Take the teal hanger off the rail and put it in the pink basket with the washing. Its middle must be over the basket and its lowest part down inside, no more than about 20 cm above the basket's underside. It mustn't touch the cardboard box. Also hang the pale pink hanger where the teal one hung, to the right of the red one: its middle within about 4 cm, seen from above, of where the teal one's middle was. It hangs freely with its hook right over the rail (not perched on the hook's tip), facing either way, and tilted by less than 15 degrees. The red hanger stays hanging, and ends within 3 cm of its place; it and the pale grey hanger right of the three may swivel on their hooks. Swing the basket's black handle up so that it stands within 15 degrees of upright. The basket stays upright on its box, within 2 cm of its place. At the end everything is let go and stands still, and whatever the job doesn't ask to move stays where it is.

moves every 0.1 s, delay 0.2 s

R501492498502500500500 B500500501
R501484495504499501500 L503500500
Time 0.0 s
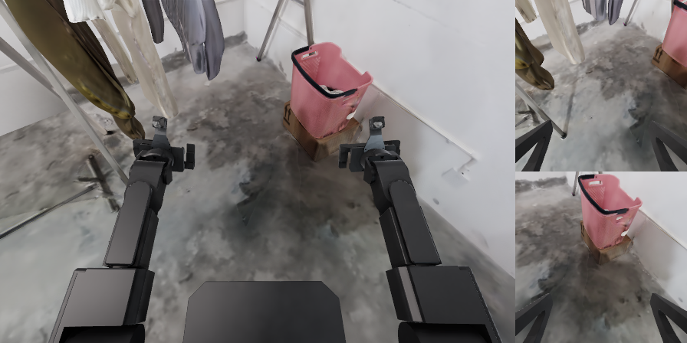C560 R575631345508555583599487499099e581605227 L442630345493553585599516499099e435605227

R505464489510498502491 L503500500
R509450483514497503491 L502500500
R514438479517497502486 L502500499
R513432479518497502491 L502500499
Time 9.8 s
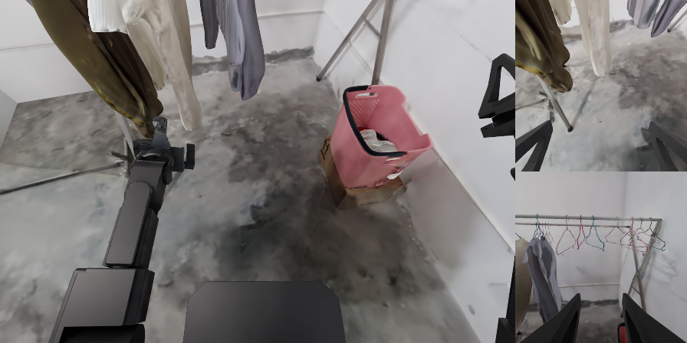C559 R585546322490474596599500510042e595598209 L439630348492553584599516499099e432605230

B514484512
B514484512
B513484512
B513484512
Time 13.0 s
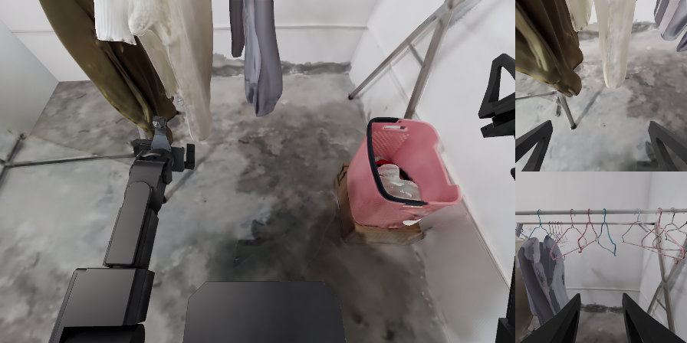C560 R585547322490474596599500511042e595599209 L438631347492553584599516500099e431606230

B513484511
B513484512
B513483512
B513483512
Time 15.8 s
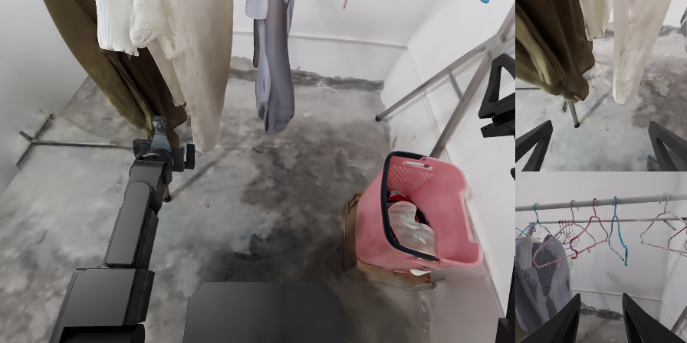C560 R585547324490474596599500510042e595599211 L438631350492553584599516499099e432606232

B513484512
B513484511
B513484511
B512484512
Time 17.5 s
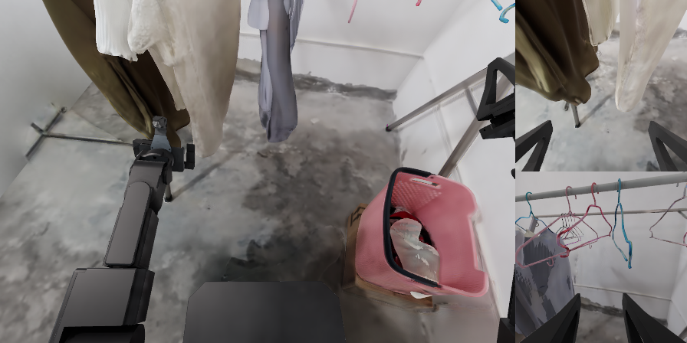C559 R589546323492478597600501509042e597596210 L442627350493553585599516498099e434603233

R525464529483500495500
R524471532482501496500
R514486537487500498500
R505494540495500499500
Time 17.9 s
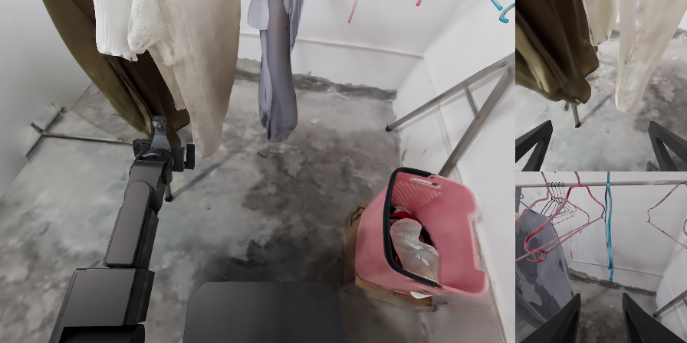C559 R598537332492508599600500508042e614586227 L442627350493553585599516498099e434603233

R499505540496500501500
R498507540
R497504534
R496506529
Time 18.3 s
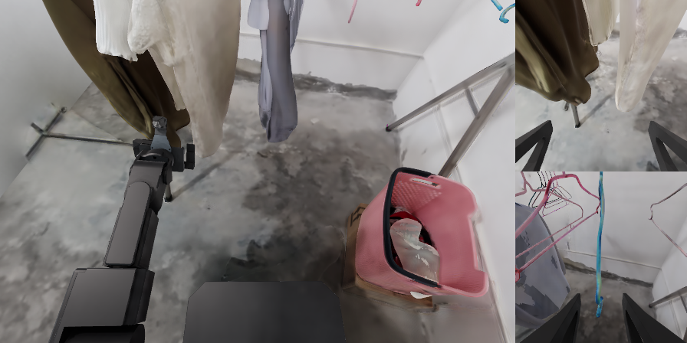C559 R600534345492517598600499508042e620579241 L442627350493553585599516498099e433603233

R495507520
R496505515
R496503509
R496502506
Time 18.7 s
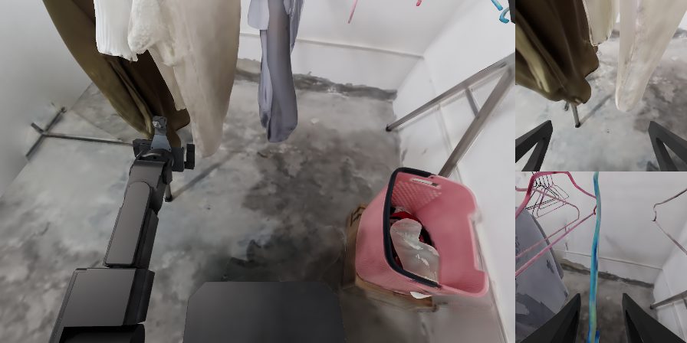C559 R601535355493517598600499507042e619577250 L442627350493553585599516498099e434603233

R496502503
R495502503
R495502503
R496501503
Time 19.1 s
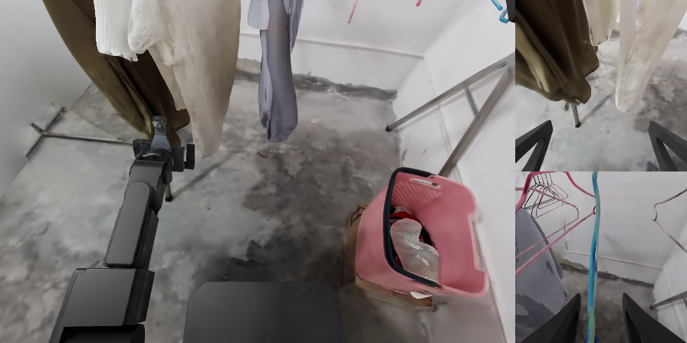C559 R601535356493518598600500507042e619577251 L442627350493553585599516498099e434603233

hold
hold
hold
hold
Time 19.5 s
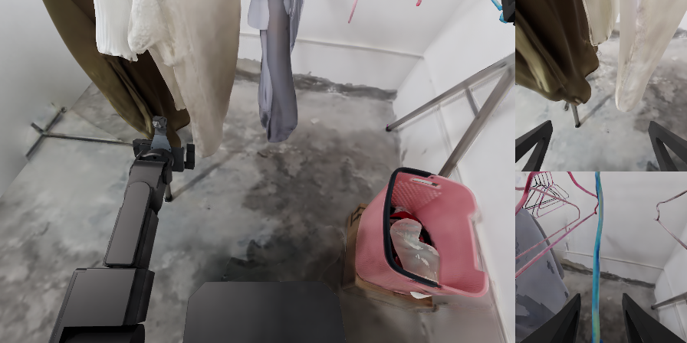C559 R600536357493518598600500507042e618577251 L442627350493553585599516498099e434603233

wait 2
R500500500500500500460
R500500500500500500460
R500499500500500500474
R500500500500500500494
R500500500500500500495
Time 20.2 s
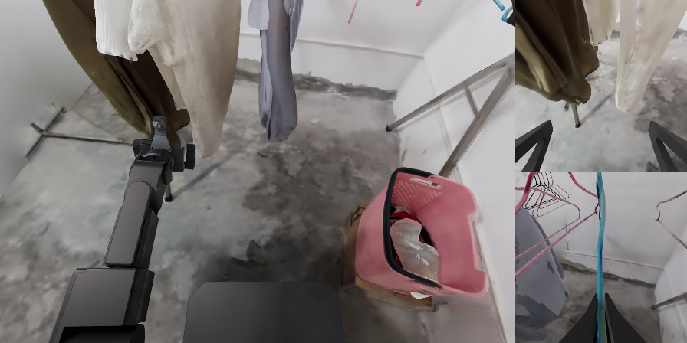C559 R600536357493518598600500508006e618577252 L442627350493553585599516498099e434603233

R500499500500500500495
R500494498
R501489496
R500482494
R501477491
R501477482503499500495
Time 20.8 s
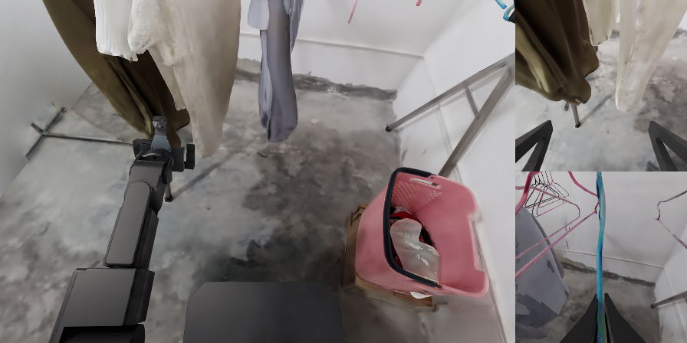C559 R600535357493519598600500507006e618577252 L442627350493553585599516498099e434603233

R503481474503499499495
R507488465502501498495
R506497461
R504504455
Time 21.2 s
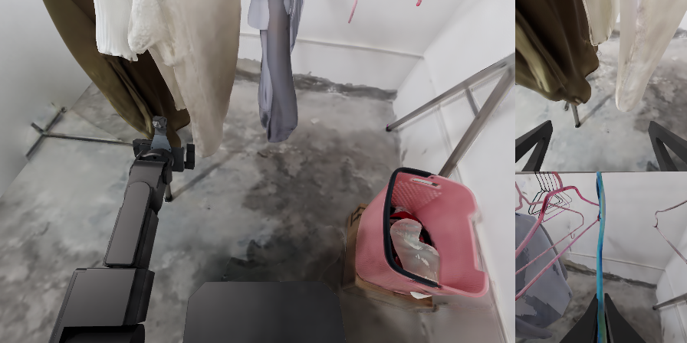C559 R599529352492518598600501508006e619576251 L442627350493553585599516498099e434603233

R506506451
R509524458497501498495
R509540469493501498495
R509555478490501498495
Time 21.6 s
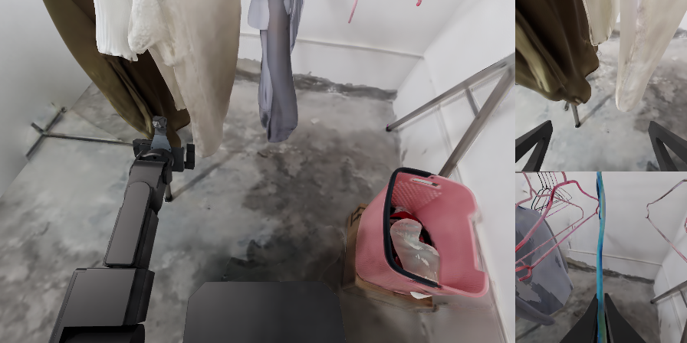C559 R602533337493519598600501507006e619580237 L442627350493553585599516498099e434603233

R510562482489501499495
R512568485487502500495
R516571486486504500495
R518568483486505501495
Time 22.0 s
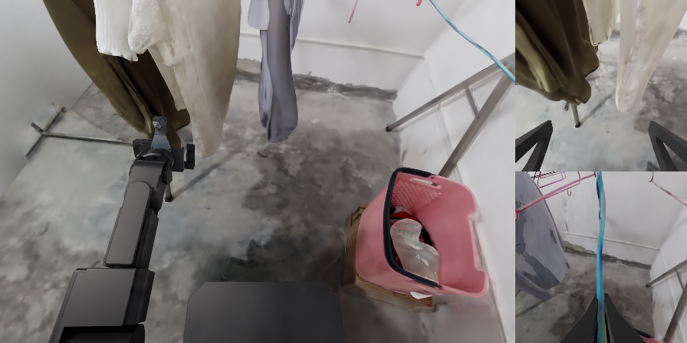C559 R604553329493530595600499507006e618583220 L442627350493553585599516498099e434603233

R518567480485505503495
R522561475484507504495
R526555470483510505495
R530549464482513507495
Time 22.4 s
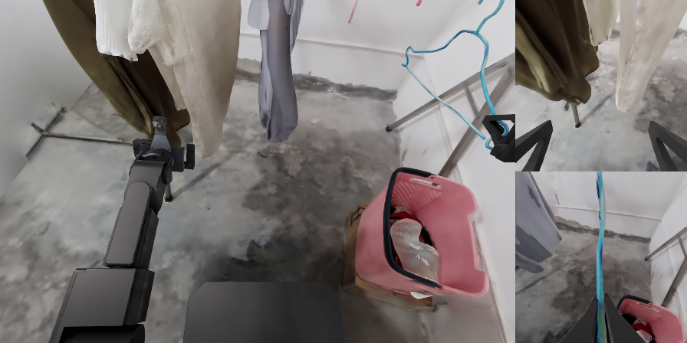C559 R608576324497545589600501503006e614585209 L442627350493553585599516498099e434603233

R532545459481515509495
R533540457481516511495
R533537457482516511495
R529530463485513509495
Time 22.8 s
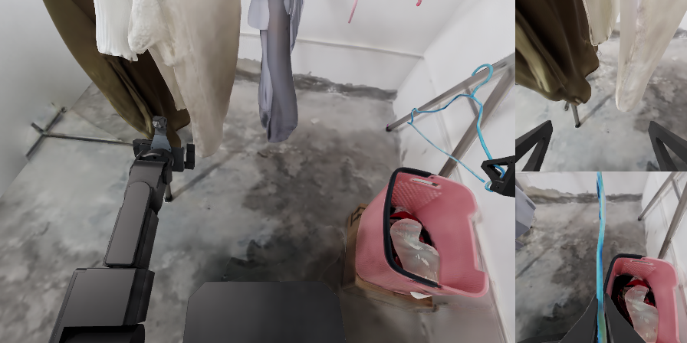C559 R620598310505569573598511483006e611584199 L442627350493553585599516498099e434603233

R524525468487511507495
R516516478491508505495
R511510485495505503495
R506504491498502502495
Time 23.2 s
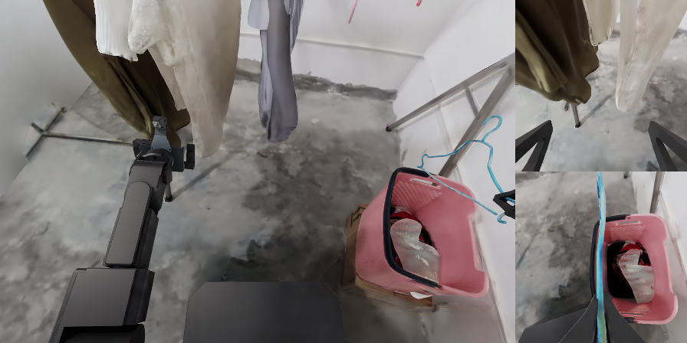C559 R629610298507582556592516464006e610583194 L442627350493553585599516498099e434603233

R504502492
R503500494
R503500494
R503500495
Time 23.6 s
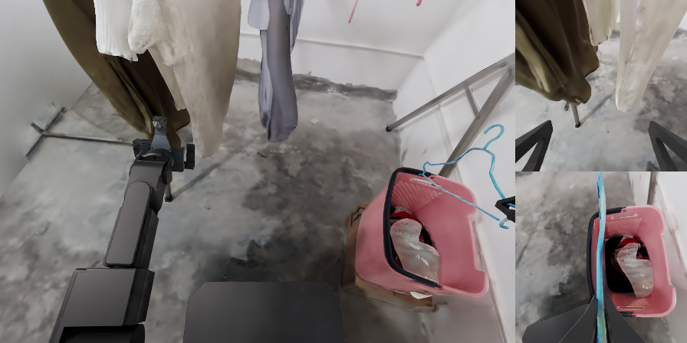C559 R630612296507584554591517462006e610583194 L442627350493553585599516498099e434603233

R503500494
R503500496
R502499498
hold
hold
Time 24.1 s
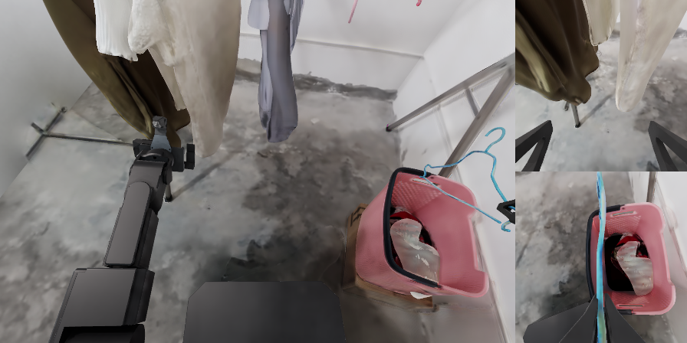C559 R631612294507584554590518461006e610583193 L442627350493553585599516498099e434603233

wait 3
R501508500
R501518500499500500495
R500543498497501501495
R498562498496500501495
R495578496494501503495
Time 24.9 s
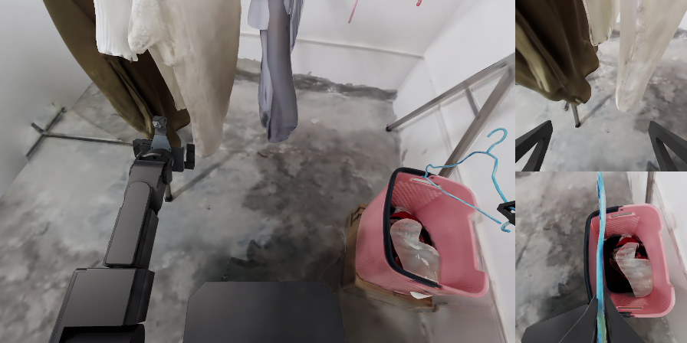C559 R633615295508583555590517461006e610583193 L442627350493553585599516498099e434603233

R496580496493501503495
R497576501495501502495
R497575502496501502495
R495578500495501503495
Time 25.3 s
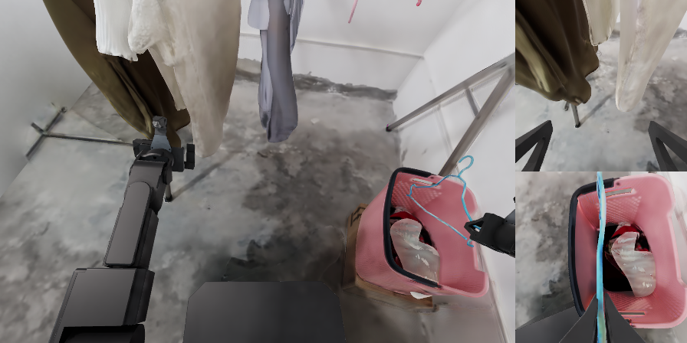C559 R634642293508586550590516459006e607586195 L442627350493553585599516498099e434603233

R495579498494500502495
R494571499495500502495
R493563499495500502495
R492553495493500502495
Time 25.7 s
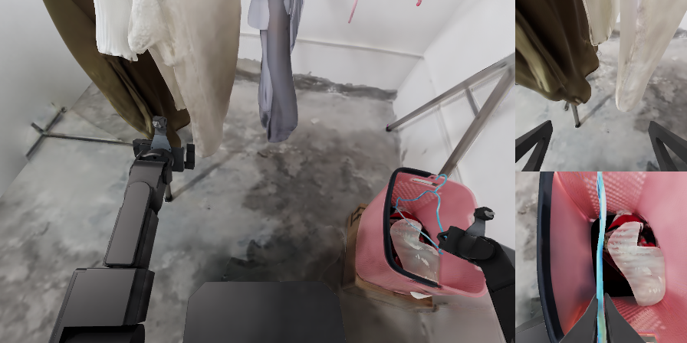C559 R635669293508587548590515458006e606590206 L442627350493553585599516498099e434603233

R490546492491500503495
R489537484486500504495
R488532477481499505495
R490527475482499504495
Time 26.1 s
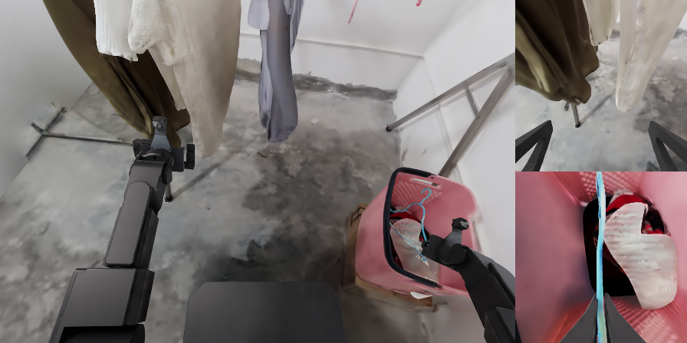C559 R635686291507590543589514457006e606592217 L442627350493553585599516498099e434603233

R492525474482499503495
R495518480486499502495
R497513486490499501495
R498507491494499500495
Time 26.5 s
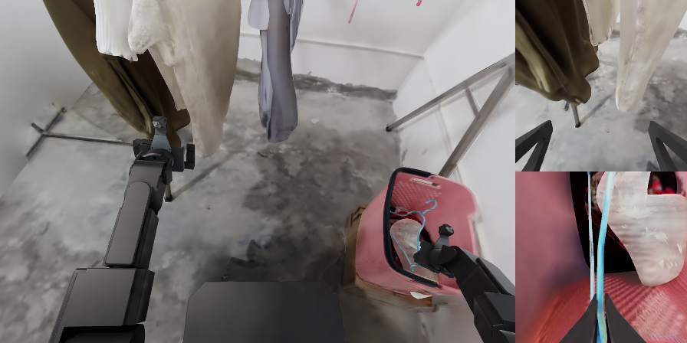C559 R631695283500597523588511454006e606592225 L442627350493553585599516498099e434603233

R498504494496498499495
R499502498
R499502499
R499502499
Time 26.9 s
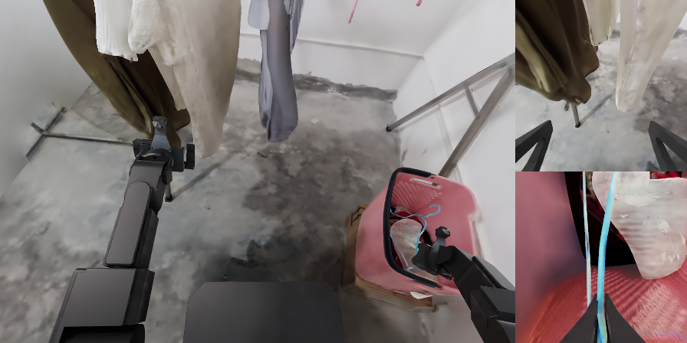C559 R630698281498599517588510453006e606592228 L442627350493553585599516498099e434603233

R499502499
R499502497
R499501497
hold
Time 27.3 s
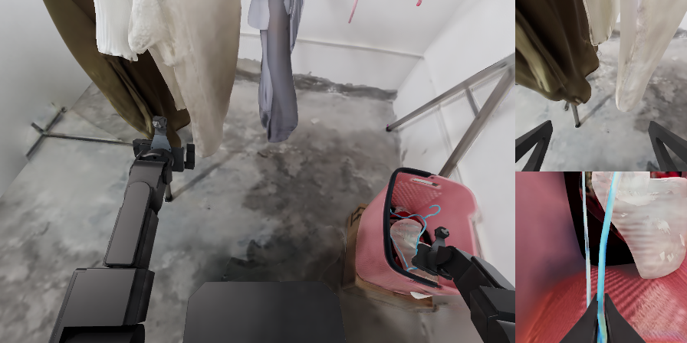C559 R630698281499599515588508454006e606592229 L442627350493553585599516498099e434603233

hold
hold
R500500501501500500525
R500500501501500500525
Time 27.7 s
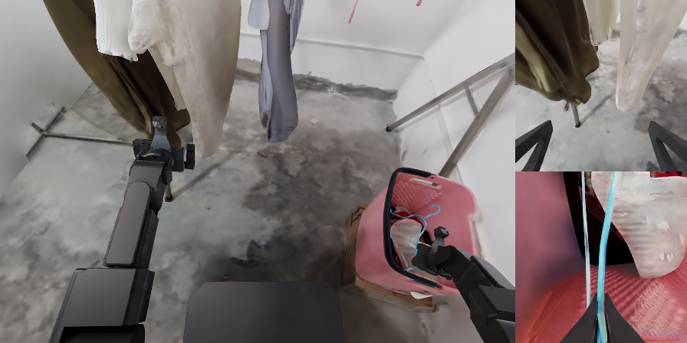C559 R630698280499599515589508454006e606592229 L442627350493553585599516498099e434603233

R500499502501500501520
R499498504
R499499503
R500499503
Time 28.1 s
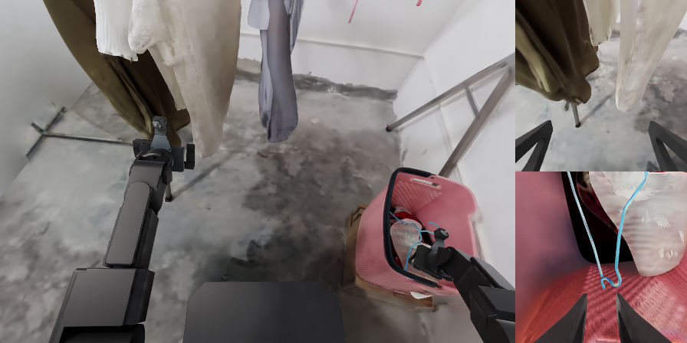C559 R630699279499599514588508454029e606592229 L442627350493553585599516498099e434603233

R500498503
R500492500
R500485501
R501468503
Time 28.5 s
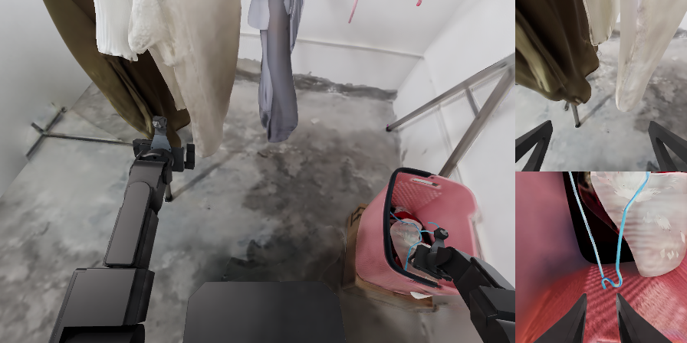C559 R630699279498599513589508454029e606592228 L442627350493553585599516498099e434603233

R501455501
R500444506505499498500
R499440512507499498500
R490438520513499496500
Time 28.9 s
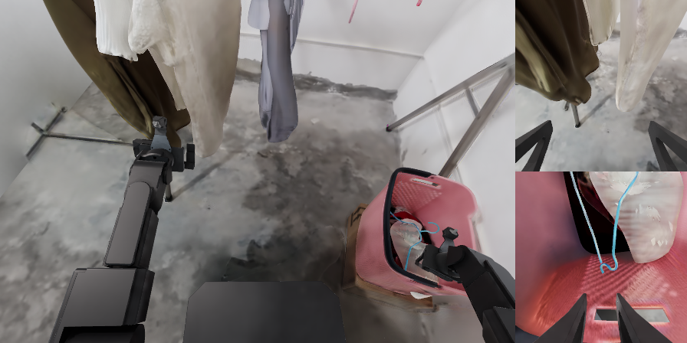C559 R630688276498599510588507453029e606591215 L442627350493553585599516498099e434603233

R483438520517499494500
R465441520521499492500
R456443522524499491500
R452441524526498491500
